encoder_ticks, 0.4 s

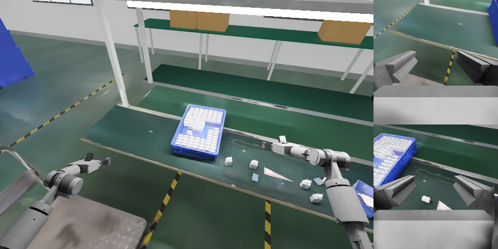R joints 107 -84 -65 -81 12 52 -8, 748 -455 222, 75 -1 -66, 0 -100 1, 74. L joints 79 96 -97 -81 12 43 -17, 689 473 161, 74 -1 -67, -1 -100 0, 74. Torso joints 176. Base. Camera 105 -1 956, 74 1 -68, 1 -100 0
3268,1097,1305,1125,2185,2637,1961,74,2947,3144,944,1121,2183,2541,1853,74,176,0,0,2048

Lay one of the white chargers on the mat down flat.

3268,1097,1305,1125,2185,2637,1961,74,2947,3144,944,1121,2183,2541,1853,74,176,18,-7,2064
